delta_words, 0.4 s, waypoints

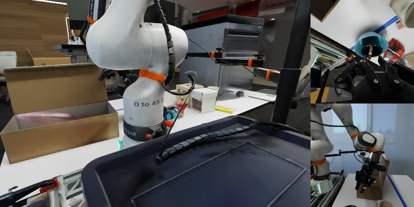R -74 193 774, 55 83 -5, 15 -4 99, 38. Camera 376, 0 31 95, 100 0 0

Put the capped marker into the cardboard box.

R right 74 down 23 away 12 tipnear 2 cw 9 close 1
